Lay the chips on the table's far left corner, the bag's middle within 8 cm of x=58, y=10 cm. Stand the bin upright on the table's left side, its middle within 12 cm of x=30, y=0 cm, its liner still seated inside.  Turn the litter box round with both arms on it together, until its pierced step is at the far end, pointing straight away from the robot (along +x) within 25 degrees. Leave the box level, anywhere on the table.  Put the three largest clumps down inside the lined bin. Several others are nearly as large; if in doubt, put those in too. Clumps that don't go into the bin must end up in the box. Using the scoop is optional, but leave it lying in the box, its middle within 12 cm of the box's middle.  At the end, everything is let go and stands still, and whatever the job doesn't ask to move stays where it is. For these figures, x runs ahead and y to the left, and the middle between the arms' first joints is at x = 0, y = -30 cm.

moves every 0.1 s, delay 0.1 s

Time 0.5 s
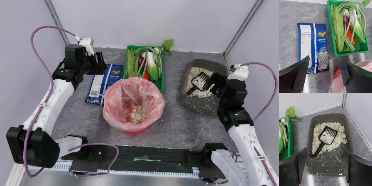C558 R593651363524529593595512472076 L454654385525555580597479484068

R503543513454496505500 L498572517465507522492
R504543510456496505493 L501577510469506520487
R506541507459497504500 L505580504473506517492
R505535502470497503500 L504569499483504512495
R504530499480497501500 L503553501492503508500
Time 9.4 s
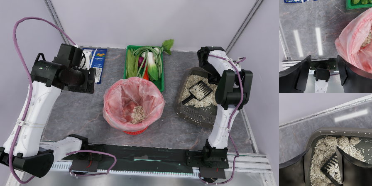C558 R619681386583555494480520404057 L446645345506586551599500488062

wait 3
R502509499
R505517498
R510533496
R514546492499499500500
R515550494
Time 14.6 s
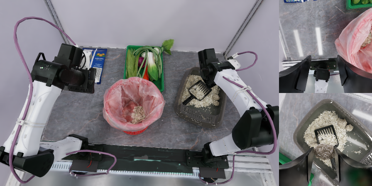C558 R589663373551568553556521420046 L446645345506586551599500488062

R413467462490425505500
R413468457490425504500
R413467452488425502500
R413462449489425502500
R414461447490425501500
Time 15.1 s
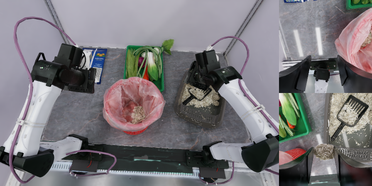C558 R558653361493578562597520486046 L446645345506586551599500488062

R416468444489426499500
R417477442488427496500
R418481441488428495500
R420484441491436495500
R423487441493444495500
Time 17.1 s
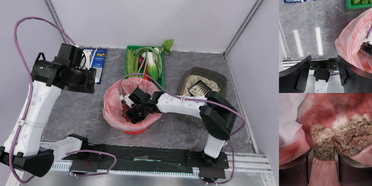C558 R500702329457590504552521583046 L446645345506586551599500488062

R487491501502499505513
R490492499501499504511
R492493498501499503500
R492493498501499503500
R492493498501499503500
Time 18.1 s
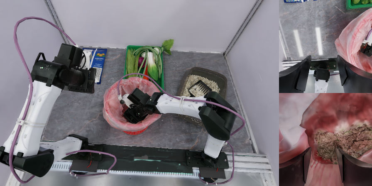C558 R497701329454589505551521584058 L446645345506586551599500488062

R497494501
R497495501
R498495500
R499496500
R500497500
R500498500
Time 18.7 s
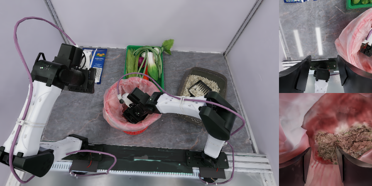C558 R496700329453588506550521584058 L446645345506586551599500488062

R500498500
hold
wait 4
R500495499
R500490500
R500470500
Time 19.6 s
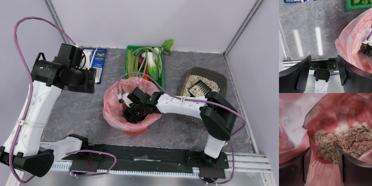C558 R496699330452588506550521584058 L446645345506586551599500488062

R502453499
R505435497
R508426495498500497500
R513425492497500494500
R517428490495500492500
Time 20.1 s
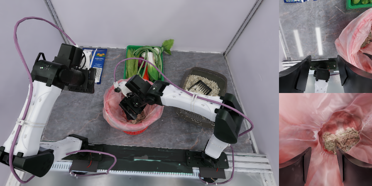C558 R491675332446584510548521585058 L446645345506586551599500488062

R526433491494501490500
R532437493493502489500
R552458502493513489500
R567480511492523489500
R587507524493542490500
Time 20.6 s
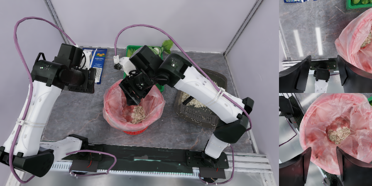C558 R498640333443581514552522583058 L446645345506586551599500488062

R595512531497556494500
R596516534503566496496
R590515540508572499500
R583523547511575498495
R583532551511578497500
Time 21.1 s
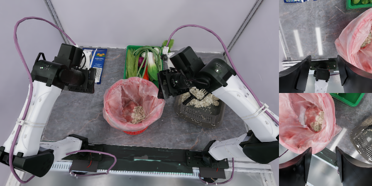C558 R534641339466581548593521529055 L446645345506586551599500488062

R583540552511579494500
R586541550512579492500
R588541547512580489500
R591540544512580487500
R593541541510580484495
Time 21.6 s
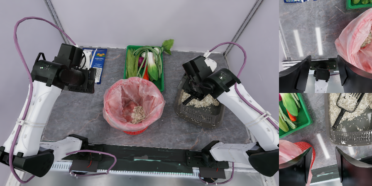C558 R559652352517577562586518453054 L446645345506586551599500488062

R596545534506579482495
R599545527502576480495
R598538522501573479500
R595531521501560480500
R593529517499548481500
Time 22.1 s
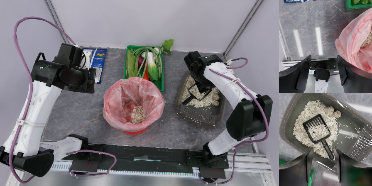C558 R590669368568571520515514402048 L446645345506586551599500488062

R577528507497530484500
R560525503495517487500
R537522499494506489500
R523521498494501490500
R516520494492499491500
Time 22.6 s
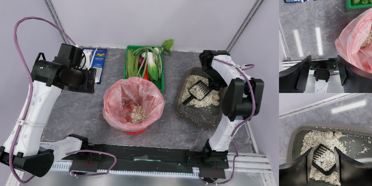C558 R612678374575566497479519404048 L446645345506586551599500488062

R514518490490499491500
R513514489489499491500
R513512488488499491500
R513512486488499491500
R513511486488499491500
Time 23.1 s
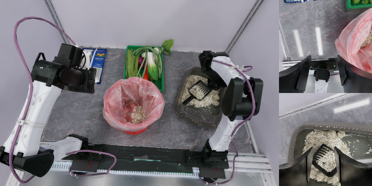C558 R613680375576565498480520404048 L446645345506586551599500488062

R512509487489499492500
R510504491492499494500
R508499493495500496500
R505497494497500498500
R503498496
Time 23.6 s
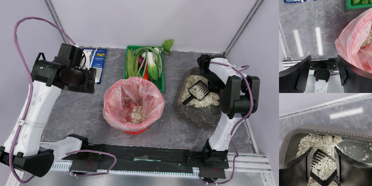C558 R615683372580559493482513402048 L446645345506586551599500488062

R500499498
hold
hold
hold
hold
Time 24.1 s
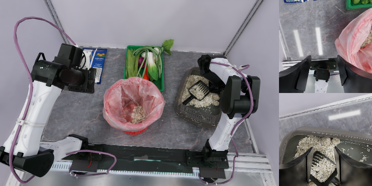C558 R616683371580559492482511402048 L446645345506586551599500488062

R501508502
R503516503
R507532504
R510544508
R512551510503501500500
R512552512504500500500
R509542513506500500500
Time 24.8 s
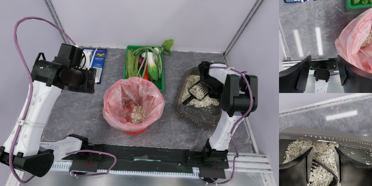C558 R620697368580559488481506402048 L446645345506586551599500488062

R507532514507499500500
R505522515507499500500
R504520513506500500500
R503519511506501501500
R501520509506502503500
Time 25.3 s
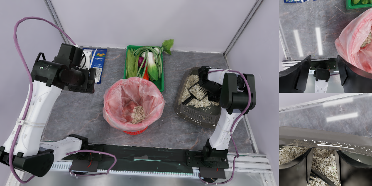C558 R622702369582556490483507402048 L446645345506586551599500488062

R499520508505502504500
R496519506504501505500
R494518505503501505494
R493517504503501506494
R493516504503501506488
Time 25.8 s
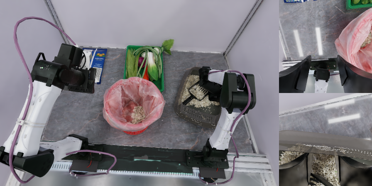C558 R624703370584554491483510402043 L446645345506586551599500488062

R493514504503501506488
R492513503502500506488
R492511503502500506488
R493507501501500505488
R493506500500500505488
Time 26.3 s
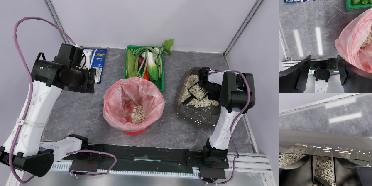C558 R624705371583555491482512402031 L446645345506586551599500488062

R493506500500500505494
R493506500500500505494
R494506500500500505494
R494506500500500505504
R494506500500500505500
R493506500500500505500
R493506500500500505500
R493506500500500505500
R494506500500500505500
R494506500500500505500
R494506500500500505500
R493506500500500505500
R493506500500500505500
R493506500500500505500
R494506500500500505500
R494500500500500505500
R494494500500500505500
R487477501500500505500
R481459502500500505500
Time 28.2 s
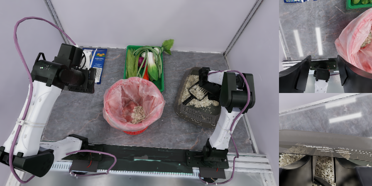C558 R624705371583555491482512402031 L446645345506586551599500488062

R470435504500496505500
R463413504500491502500
R457398499499476501500
R454393492498463501500
R448403479494448501500
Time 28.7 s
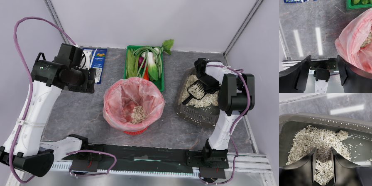C558 R608687376575566504495513401031 L446645345506586551599500488062

R443417472491438500500
R436436467487431498500
R432446469487428498500
R430451470487427496500
R429452468488426494500
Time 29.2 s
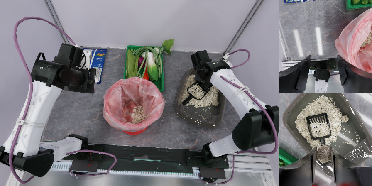C558 R580664366545575548567506426031 L446645345506586551599500488062

R429452467489426492500
R429447466491426491500
R430446465493427490500
R431450462494427489500
R430462462495428486500
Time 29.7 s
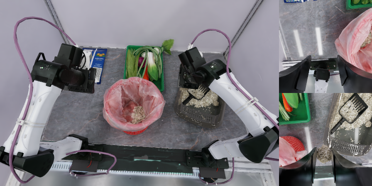C558 R548650356496583556600500508031 L446645345506586551599500488062

R430472462496428484500
R429479464499434484500
R430480465501439486500
R434490469504455490500
R438498472505469493500
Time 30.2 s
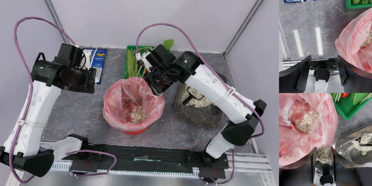C558 R513648344470590533562493578031 L446645345506586551599500488062

R457522479506484496500
R470538488507493499500
R487552499508499502500
R492554507510501505500
R490545514512503510500
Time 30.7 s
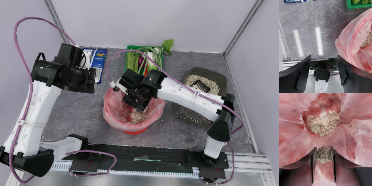C558 R504675334479596520547492588031 L446645345506586551599500488062

R486535517514502513500
R482529519515502515500
R482529519514502514500
R482518519514502513500
R482509520513502511500
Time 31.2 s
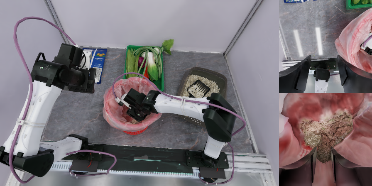C558 R505699333475594522548492588031 L446645345506586551599500488062

R482498519512502509500
R484495518511502508500
R487494517510502506519
R490495515510502505519
R491495514509502504516
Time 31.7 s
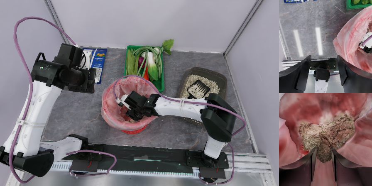C558 R503700335470592527549490587046 L446645345506586551599500488062

R493497510507502503500
R495496510506502502500
R495496509506502502500
R495496509506502502500
R495496509506502502500
R495496509506502502500
R495496509506502502500
R495496509506502502500
R495496509507502502500
R495496509506502502500
R495496509506502502500
R494496509506502502500
R495496509506502502500
R495496509506502502500
R495496509506502502500
R495496509506502502500
R495496509506502502500
R495491509506502502500
R495487509506502502500
R495467509506502502500
R495447509506502502500
R495423509506502502500
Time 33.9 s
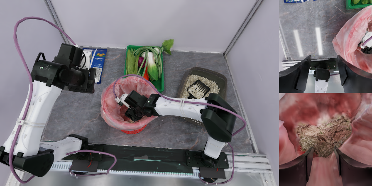C558 R502699336470591527549490587048 L446645345506586551599500488062

R495404509507502502500
R501394506507502502500
R508391503506502501500
R519392503505502499500
R528395504504502498500
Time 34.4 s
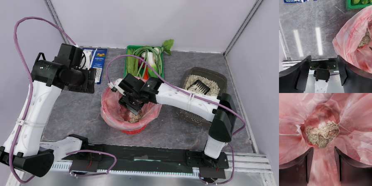C558 R496666339465589530549490586049 L446645345506586551599500488062

R547416516505505500500
R565440527505507500500
R584469541506510501500
R589475548509511507500
R585479548514510513500
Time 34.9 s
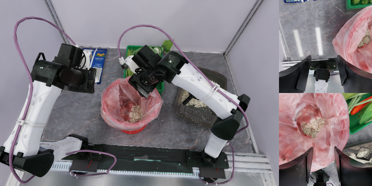C558 R511649348466588533558492581049 L446645345506586551599500488062

R574478551518509518500
R564484554522508519500
R558491557523508518500
R556500558525508517500
R554502558526507516500
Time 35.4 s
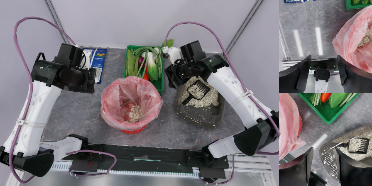C558 R547657366461579547575498566049 L446645345506586551599500488062

R554502560528507516500
R553498562530508514500
R554496563531508513500
R555497564532508511500
R555500564528505507500
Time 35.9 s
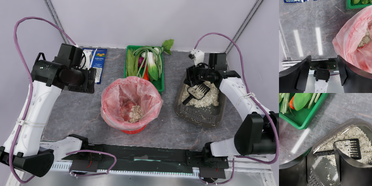C558 R571671382458562566585503552049 L446645345506586551599500488062

R555503562525503504500
R541499551521500500500
R529495539519499498500
R514487526517498496500
R508484519515498496500
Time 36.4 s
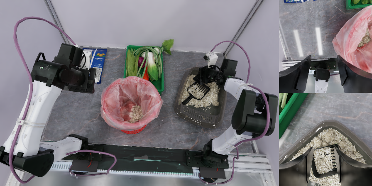C558 R586683396457552574588504548049 L446645345506586551599500488062

R506482514513499495500
R507481512511500495500
R508481510509501495500
R508481509509501496500
R508481509508501496500
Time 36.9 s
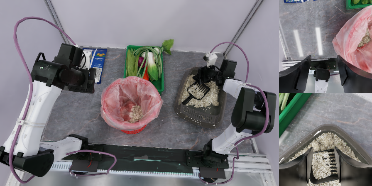C558 R586683397456549575587502550049 L446645345506586551599500488062

R508482509508501496500
R507483508507502496500
R505484506506501497500
R504486505505501497500
R504487504504502498500
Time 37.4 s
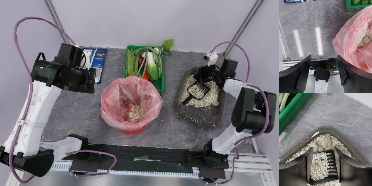C558 R587682398456547577586498550049 L446645345506586551599500488062

R503488503503502498500
R503491503
R502495502
R501499502
hold
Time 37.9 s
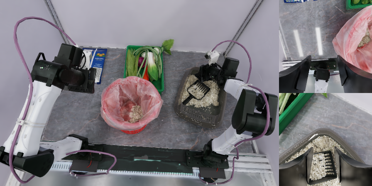C558 R588678399459545579587494549049 L446645345506586551599500488062

hold
R499502500
R499503499
R499503499
R499503499
R499503499
R499503499
R499503499
R497510502
R495517505
R491532511
R490544516
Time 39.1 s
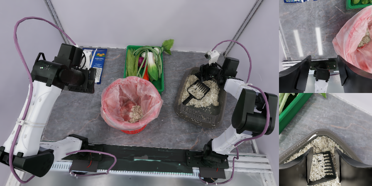C558 R589680400459545579587494548049 L446645345506586551599500488062

R487551517
R486553514
R489545510
R492537507
R493527505
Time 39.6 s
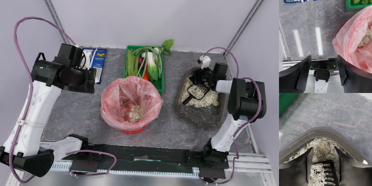C558 R586698406459547578587496549049 L446645345506586551599500488062

R494521504
R495516502
R496514499
R496512497
R496512496
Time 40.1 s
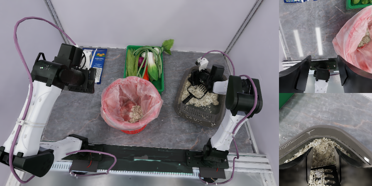C558 R585701408459545579587493549049 L446645345506586551599500488062

R496512495498500501494
R496512495498500501494
R496512495498500501488
R496510494497500501488
R498509495497500501488
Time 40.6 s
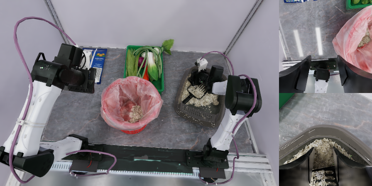C558 R584702408459544580587493549036 L446645345506586551599500488062

R499506496497500500488
R499506496497500500488
R499506496497500500494
R500505496497500500494
R499505496497500500494
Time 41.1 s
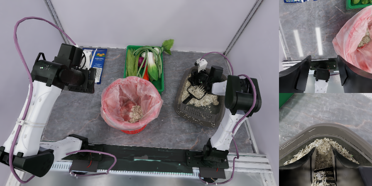C558 R584702408459544580587493548034 L446645345506586551599500488062

R500505496497500500504
R500505496
R500505496
R499505496
R500505496
R500505496
R500504496
R500504496
R500504497
R500503497
R500503497
R500503498
R500503498
R500503498
R499503498
R500503498
R500502498
R500502498
R500503498
R500502499
R500502499
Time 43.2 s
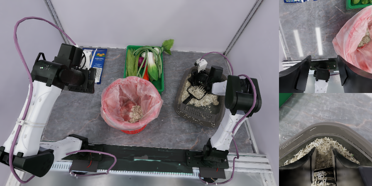C558 R584702408459544580587493549034 L446645345506586551599500488062

R500502499
R500502499
R500502499
R500502499
R500502499
R500496499
R500489498
R504468492
R509448487
R513425481503499500500
R515400483509497498500
